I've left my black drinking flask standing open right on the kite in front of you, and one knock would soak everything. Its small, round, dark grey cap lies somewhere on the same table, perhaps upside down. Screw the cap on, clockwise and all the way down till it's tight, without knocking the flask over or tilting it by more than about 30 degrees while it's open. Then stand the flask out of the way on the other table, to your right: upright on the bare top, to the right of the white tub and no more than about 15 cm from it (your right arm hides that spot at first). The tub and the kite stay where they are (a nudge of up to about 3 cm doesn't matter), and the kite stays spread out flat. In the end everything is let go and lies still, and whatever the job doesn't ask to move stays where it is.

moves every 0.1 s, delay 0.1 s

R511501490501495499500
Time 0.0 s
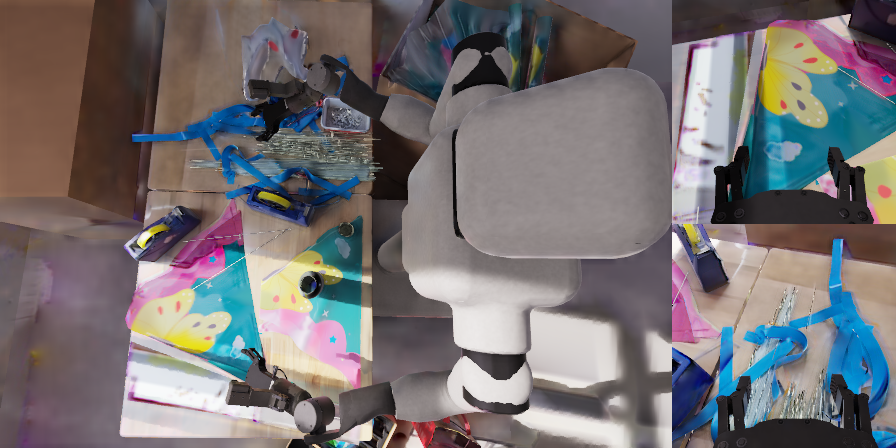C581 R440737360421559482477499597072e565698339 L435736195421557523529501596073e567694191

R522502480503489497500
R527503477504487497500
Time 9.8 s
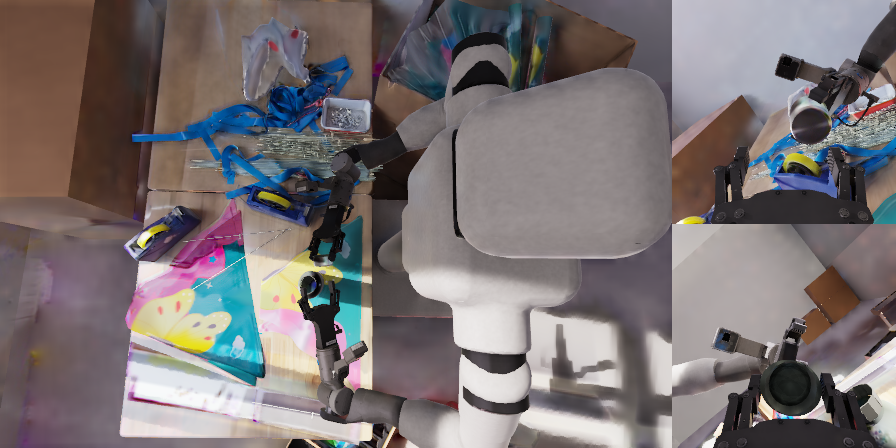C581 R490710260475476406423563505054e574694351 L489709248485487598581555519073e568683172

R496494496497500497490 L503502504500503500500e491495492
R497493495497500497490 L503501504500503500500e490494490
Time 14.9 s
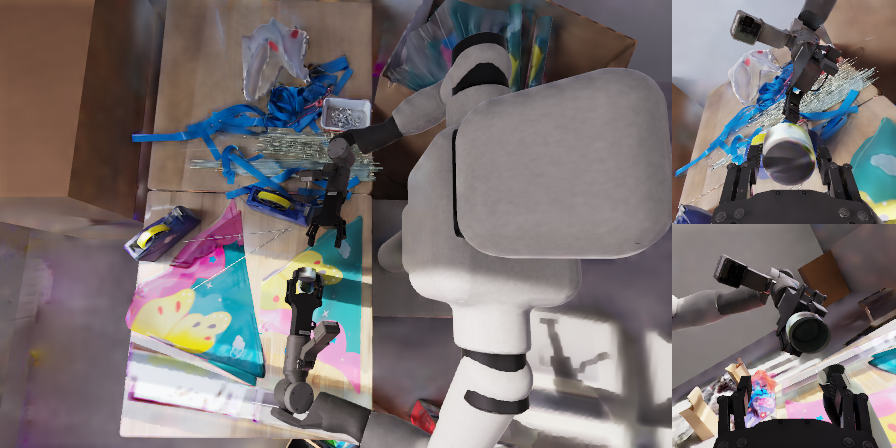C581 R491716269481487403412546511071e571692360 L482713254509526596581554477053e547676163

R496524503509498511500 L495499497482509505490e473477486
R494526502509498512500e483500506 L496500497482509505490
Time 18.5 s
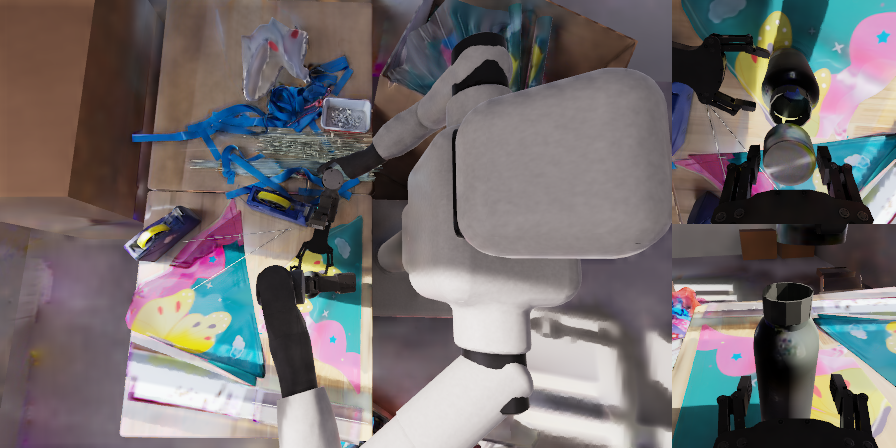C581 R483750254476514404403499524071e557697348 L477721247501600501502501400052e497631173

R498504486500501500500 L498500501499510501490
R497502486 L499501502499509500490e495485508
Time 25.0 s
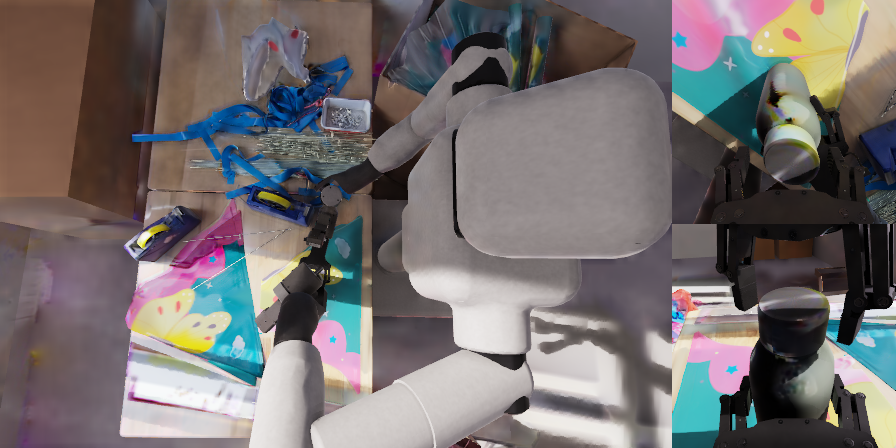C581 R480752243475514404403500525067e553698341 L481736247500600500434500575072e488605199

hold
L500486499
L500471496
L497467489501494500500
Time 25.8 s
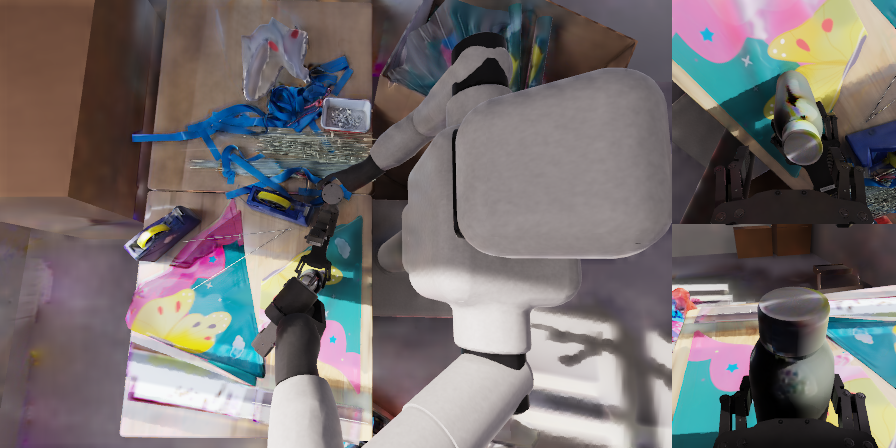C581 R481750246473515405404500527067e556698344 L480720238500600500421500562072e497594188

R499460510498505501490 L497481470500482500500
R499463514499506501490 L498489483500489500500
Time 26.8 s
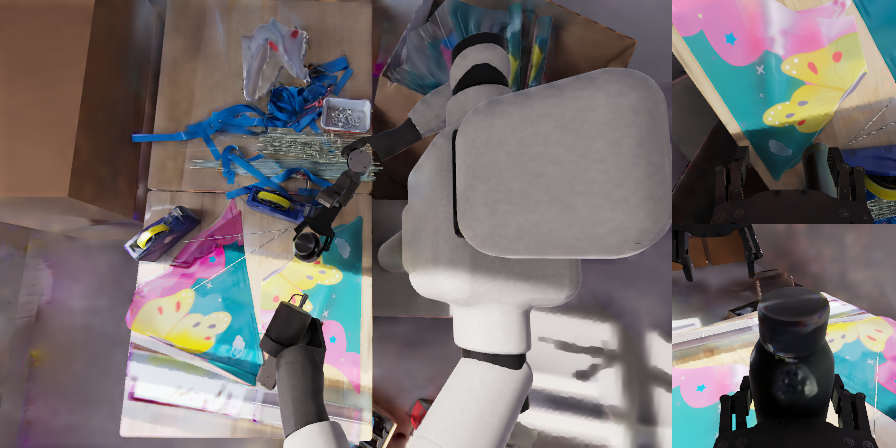C581 R479727270444515419418500557067e581688361 L479715229500600500411500545072e505595175

R496490533500513501490e526488499 Le502506494
R496491533499513501490 Le502506494
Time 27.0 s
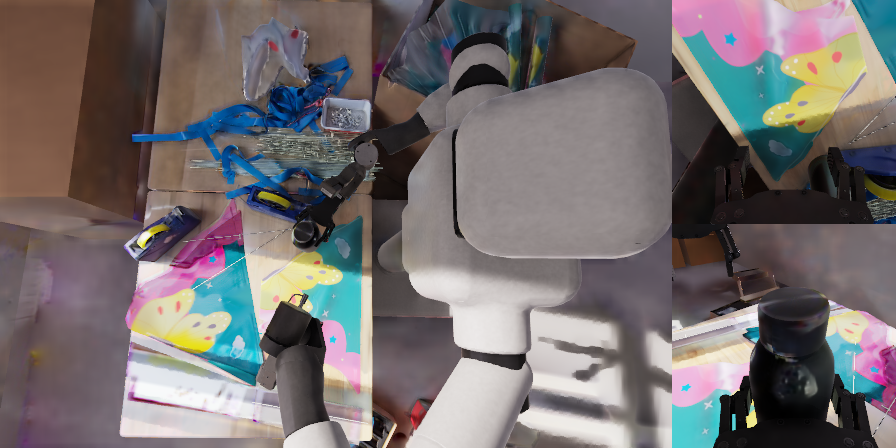C581 R478726278436516425424500565067e587685361 L479715229500600500411500545072e505596175

R496491534499512501490
R496492534499512501490
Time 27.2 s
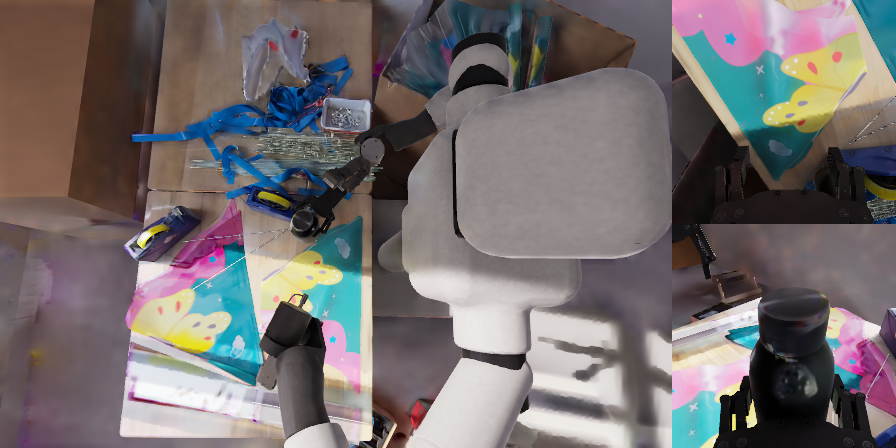C581 R478725285429515431430500571067e591683362 L479715229500600500411500545072e505597174

R496492534499513501490
R497492534500513501490
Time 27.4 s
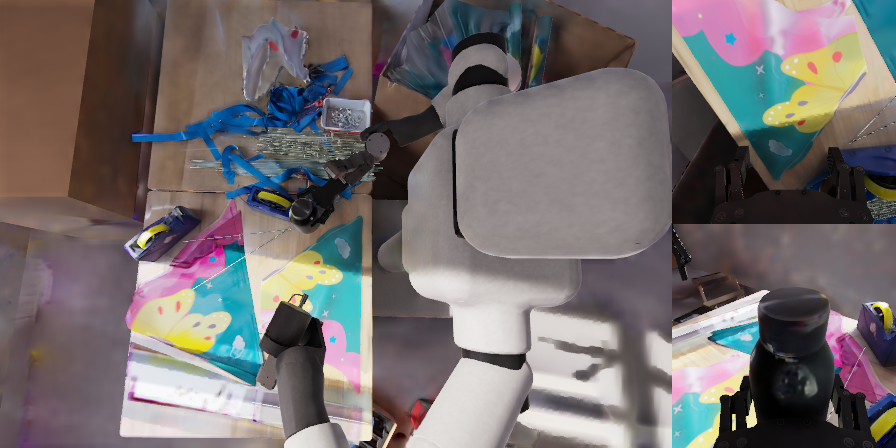C581 R477724292423515437437500577067e595680362 L479715229500600500411500545072e505597174

R497492534500513501490
R498491534499514501490
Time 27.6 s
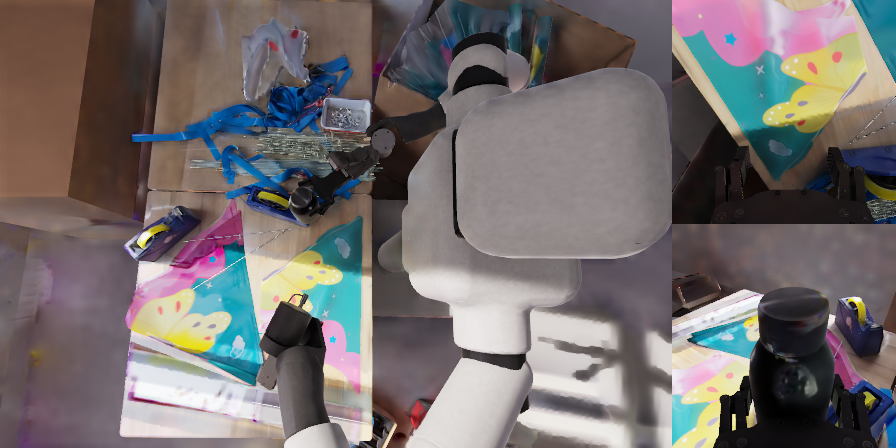C581 R477724300418516445444500583067e598678362 L479715229500600500411500545072e505597174

R499492535499514501490e519491487
R500493535500514501490e519492485
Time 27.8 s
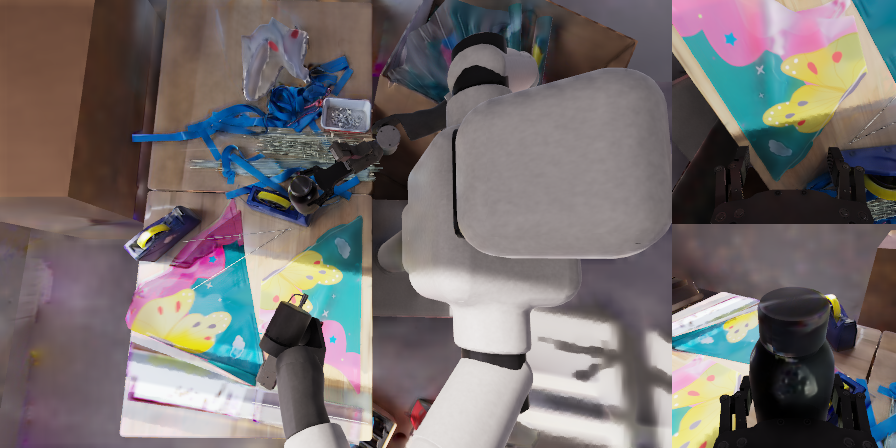C581 R476723307413516454453500588067e602676360 L479715229500600500411500545072e505597174

R500494536500515502490
R502494534500515502490
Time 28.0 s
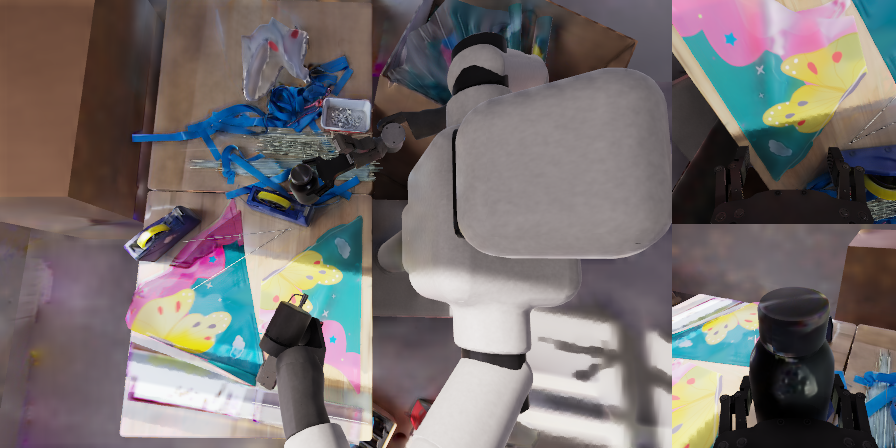C581 R477722315408515463463500593067e606674357 L479715229500600500411500545072e505597174

R503495534500515501490
R504495534500515501490
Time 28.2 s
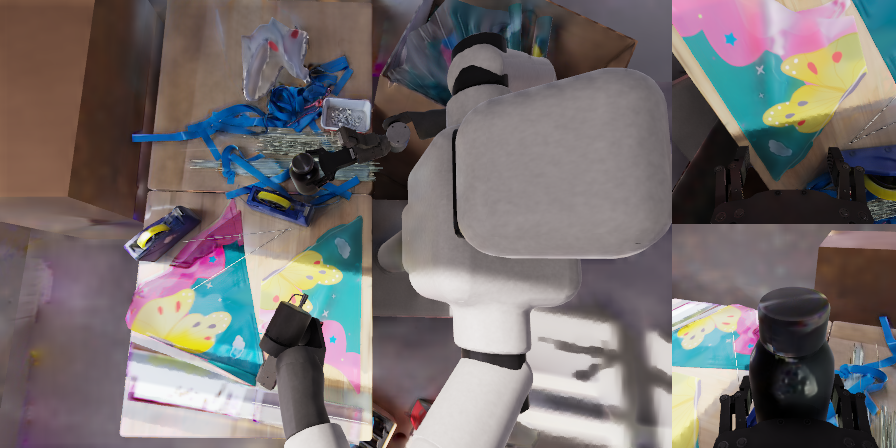C581 R477722322405515474473500596067e608672354 L479715229500600500411500545072e505597174

R505495535500515501490
R506496534500516501490
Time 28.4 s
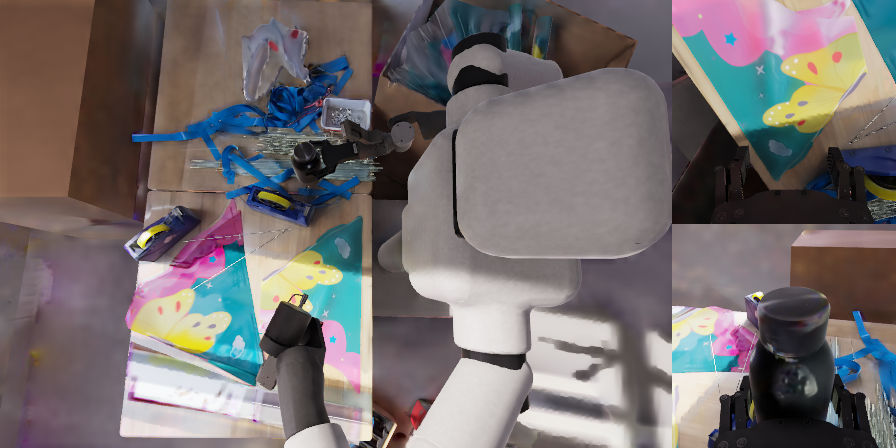C581 R478722329402515484484500599067e611671352 L479715229500600500411500545072e505597174

R506495534500516502490
R507496534500516502490
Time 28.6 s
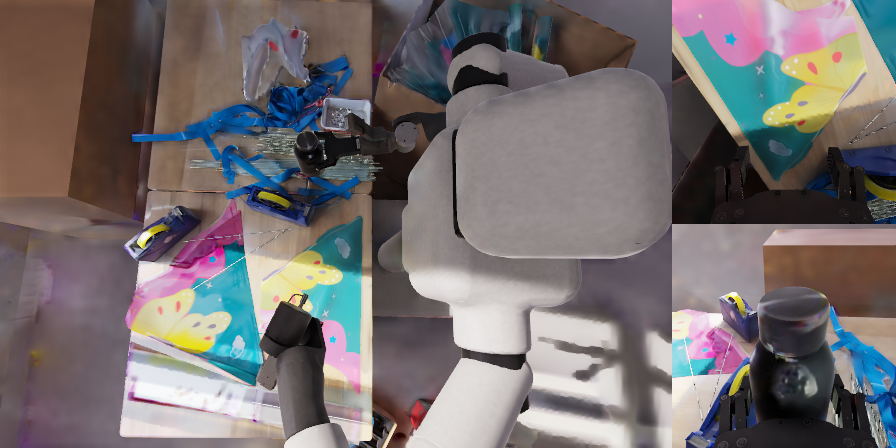C581 R480722336401515496496500600067e613670348 L479715229500600500411500545072e505597174

R509497535500516501490
R510498534500516501490e507498476
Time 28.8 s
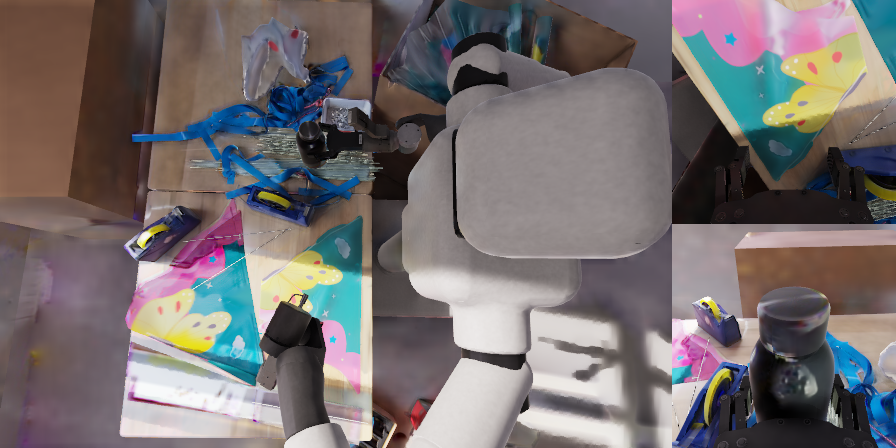C581 R482722344401515508508500600067e615669344 L479715229500600500411500545072e505597174

R510498534500517501490e505500478
R511498534500517501490
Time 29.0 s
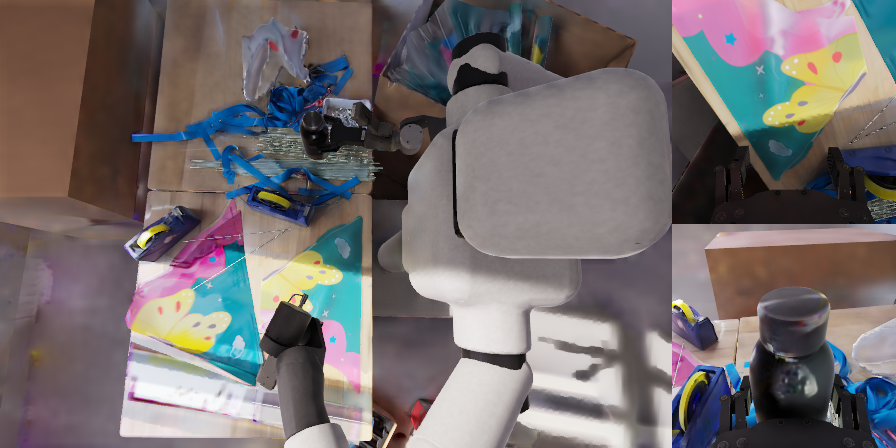C581 R484722351403515519520500598067e616669340 L479715229500600500411500545072e505597174

R512499533500516501490
R513500533501517501490
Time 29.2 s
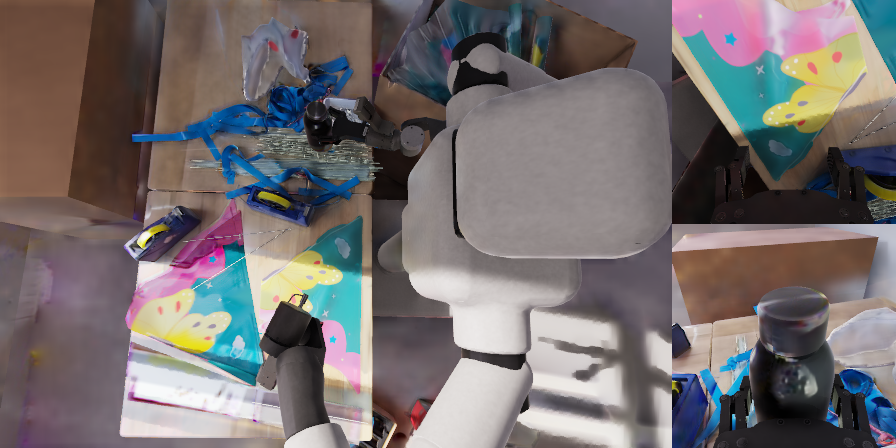C581 R487723358406515531531500595067e616669336 L479715229500600500411500545072e505597174

R513500533501517501490e498503496
R512499532500517501490e497504503
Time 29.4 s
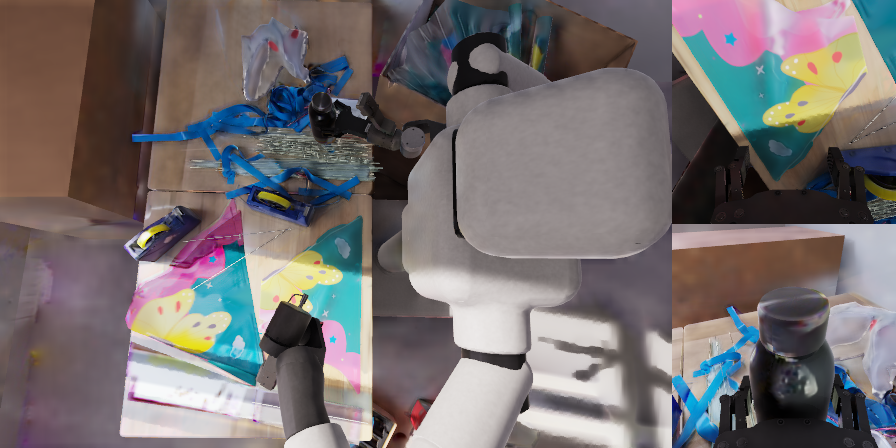C581 R490724365411515543544499590067e616670333 L479715229500600500411500545072e505597174

R512499529500516501490
R513501528500516501490
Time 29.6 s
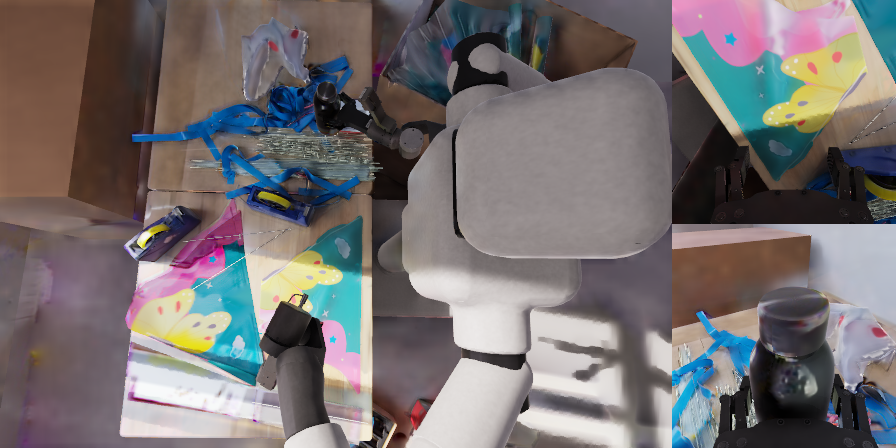C581 R493724372417515554555499584067e616670333 L479715229500600500411500545072e505597174

R514501531501517501490e493509500
R514500532501517501490e492509507
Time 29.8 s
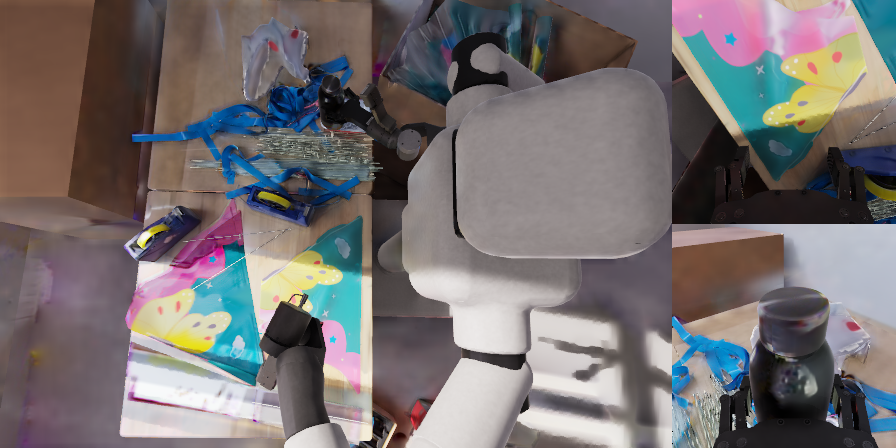C581 R497725378425515564565500576067e615672331 L479715229500600500411500545072e505597174

R512500529501516501490
R513501529500516501490
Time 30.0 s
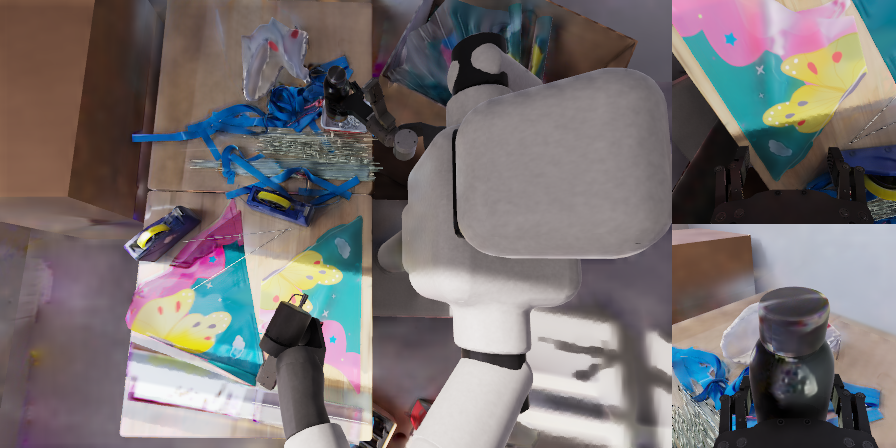C581 R500725385434515573574499567067e613674332 L479715229500600500411500545072e505597174

R515501531500517501490e489512505
R515501532501517501490e487513512
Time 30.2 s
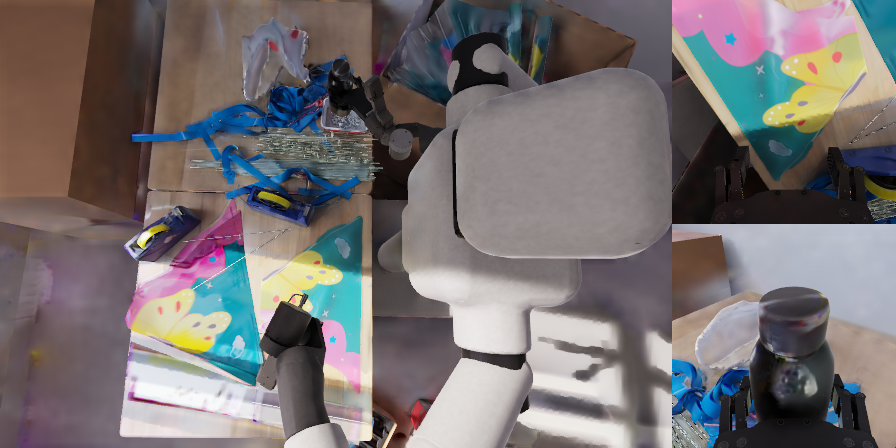C581 R504726391444515581582500557067e611676331 L479715229500600500411500545072e505597174

R511501529502516501490
R512502530501516501490
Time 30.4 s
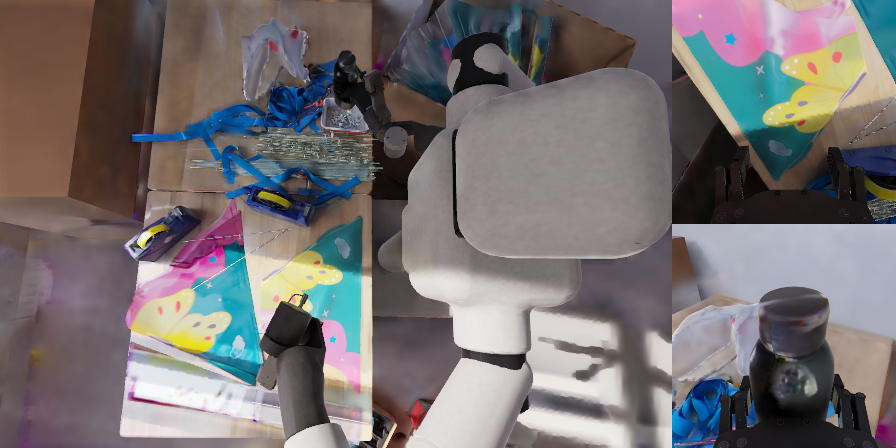C581 R508727398454515588589499547067e608679333 L479715229500600500411500545072e505597174

R514503531500517501490e482515503
R515505531501517501490e480516504
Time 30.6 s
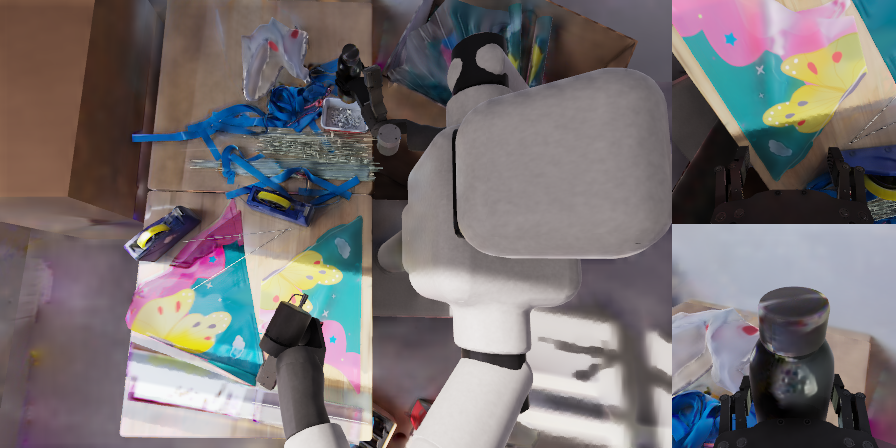C581 R511729404465515593594500535067e605682332 L479715229500600500411500545072e505597174

R512506530502516500490
R513511529501516500490
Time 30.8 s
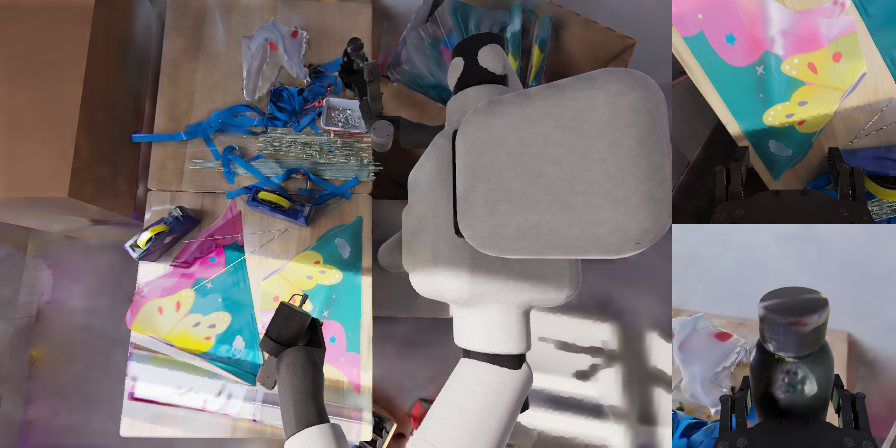C581 R514730410477514596597499523067e601685333 L479715229500600500411500545072e505597174

R513515527500515501490
R509522519501512501490
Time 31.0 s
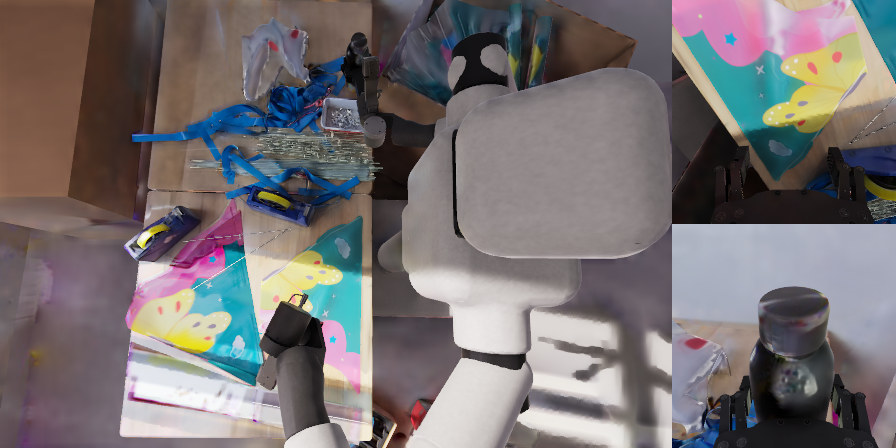C581 R517733416488515598599499512067e596689333 L479715229500600500411500545072e505597174

R505525512501508501490
R501517506500504500490
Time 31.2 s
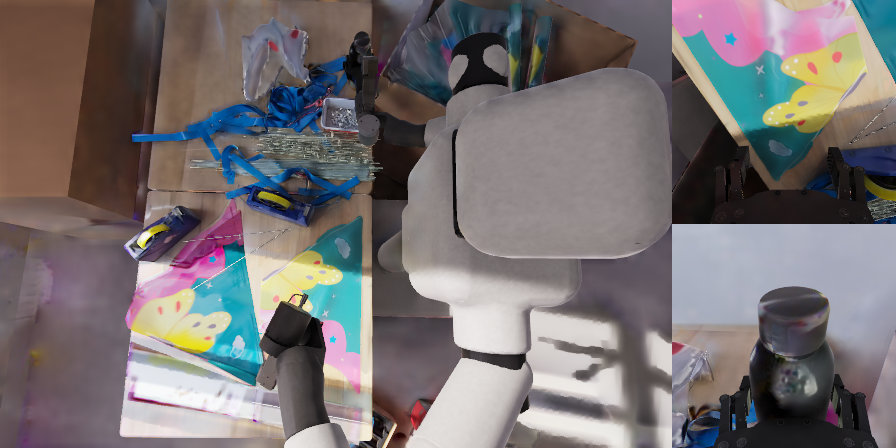C581 R519739419496514599600500505067e591692333 L479715229500600500411500545072e505597174

R501513504501503500490e486506494
R500513503e486506494
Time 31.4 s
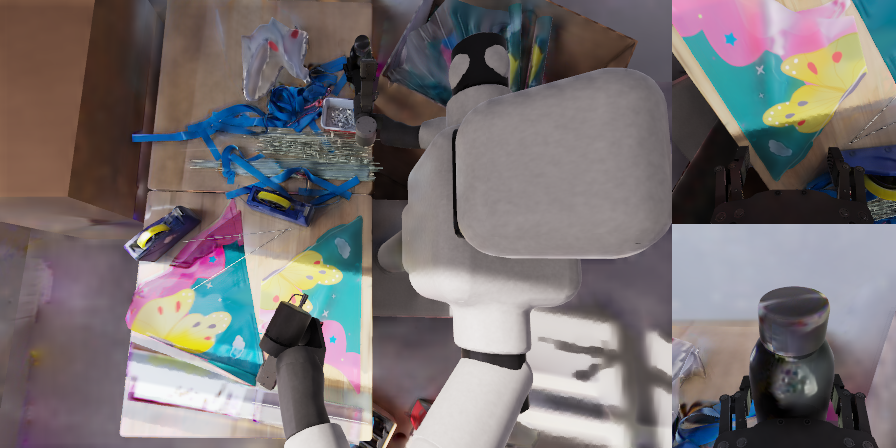C581 R520742420498514599600500502067e587693332 L479715229500600500411500545072e505597174

R501515502500502500490
R500510503
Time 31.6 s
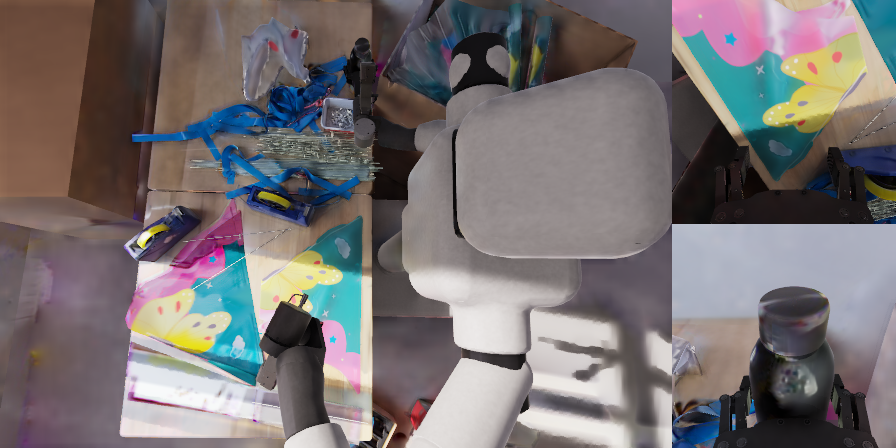C581 R520746421500514599600499500067e585694331 L479715229500600500411500545072e505597174

R499508502500501500490
R499503502
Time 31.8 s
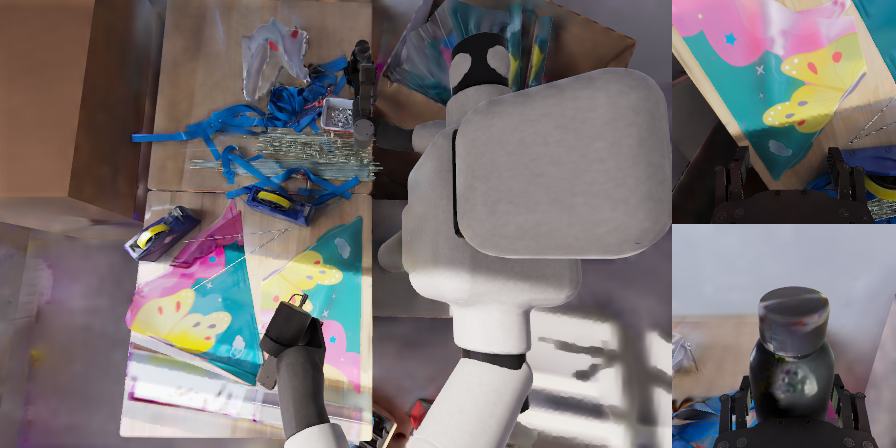C581 R521748421501515599600499499067e583695331 L479715229500600500411500545072e505597174

R498501502
R498503501
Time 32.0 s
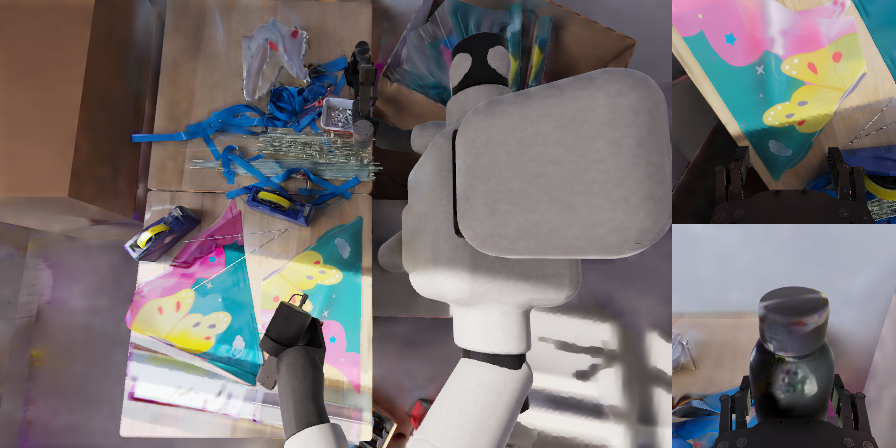C581 R521749421501515599600499499067e582695331 L479715229500600500411500545072e505597174

R498504501
R498502501
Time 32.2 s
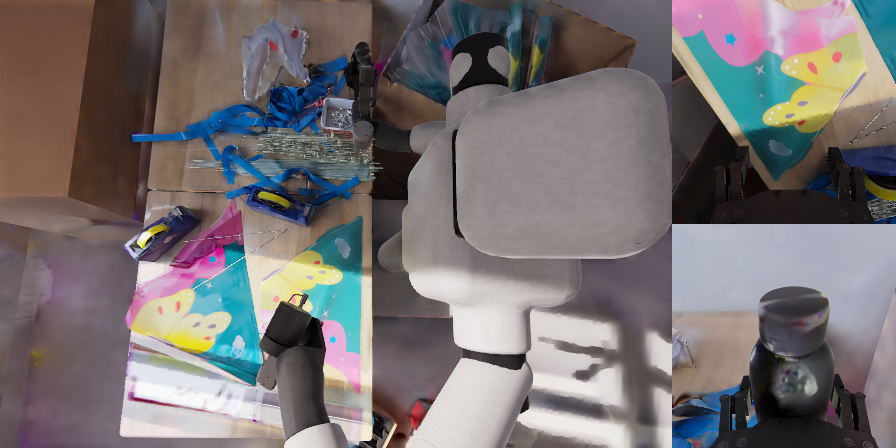C581 R521751421501515599600499499067e582695331 L479715229500600500411500545072e505597174

R497501501
R497502502
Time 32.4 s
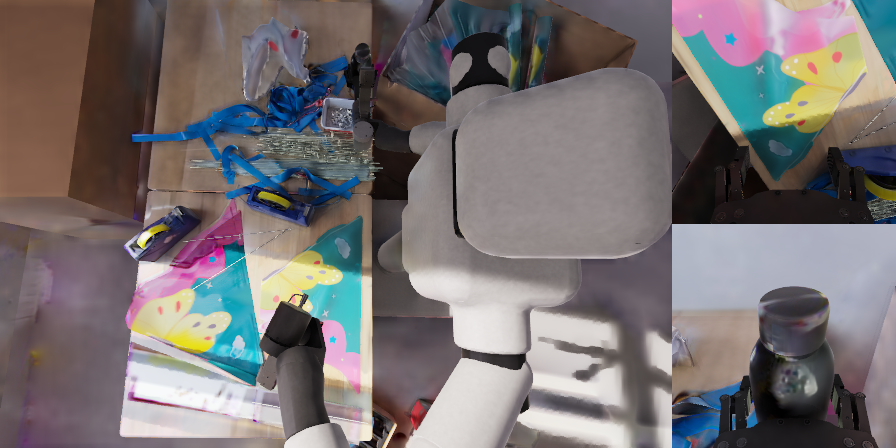C581 R521752421501515599600499499067e581696332 L479715229500600500411500545072e505597174

R497501501
hold
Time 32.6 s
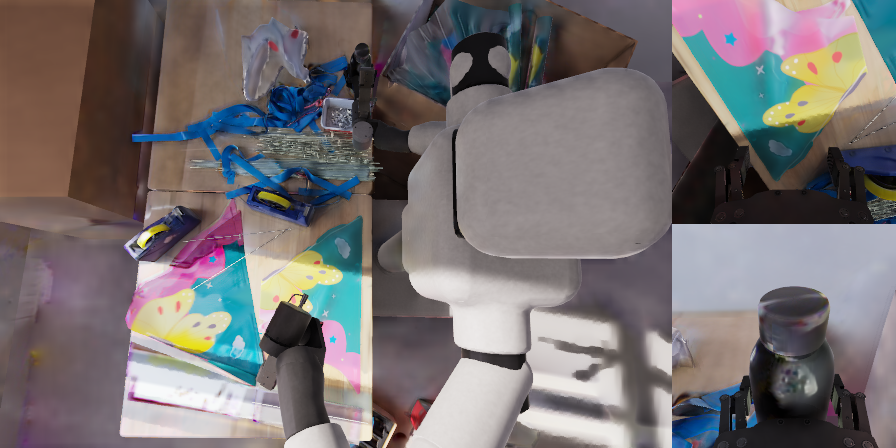C581 R520752421501514599600500499067e581696332 L479715229500600500411500545072e505597174

hold
hold
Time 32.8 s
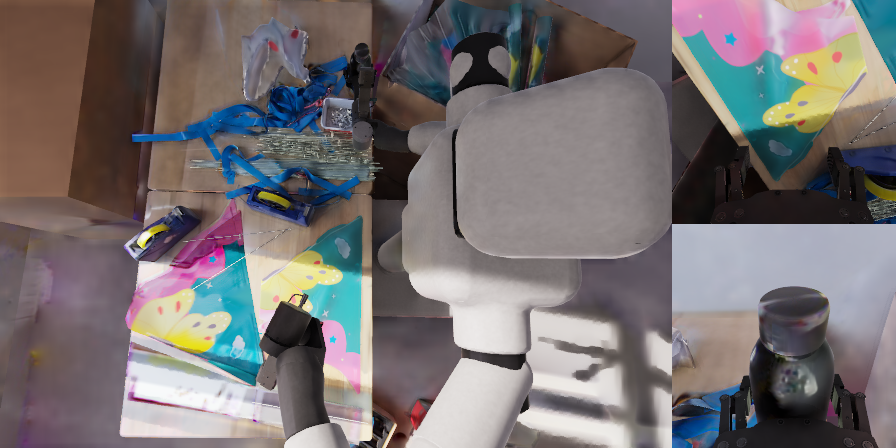C581 R520752421501514599600500499067e581696332 L479715229500600500411500545072e505597174

R500501500500500500514
R501500500500500500506
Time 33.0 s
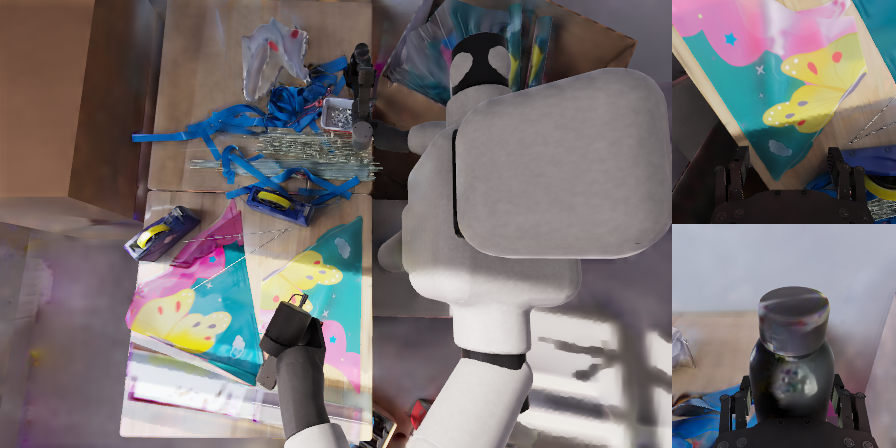C581 R520752421501514599600500499067e580696332 L479715229500600500411500545072e505597174

R501500500500500500505
hold
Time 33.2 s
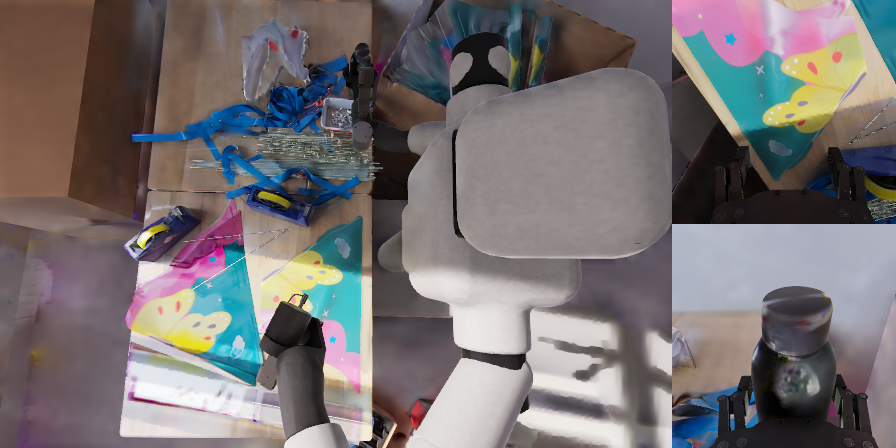C581 R520752421501514599600500499071e580696332 L479715229500600500411500545072e505597174

R500498490
R499495480
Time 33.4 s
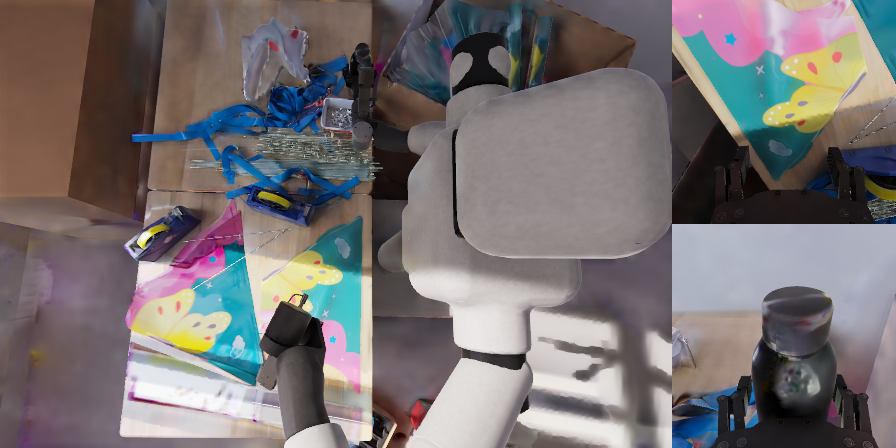C581 R520751421501514599600500499071e581696331 L479715229500600500411500545072e505597174

R496496475
R494496477
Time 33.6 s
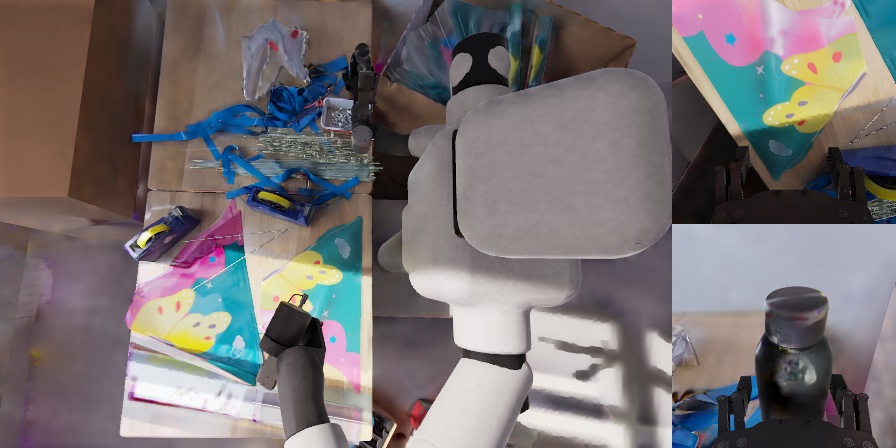C581 R520750417501513599600500499071e581696329 L479715229500600500411500545072e505597174

R494496481
R497498489
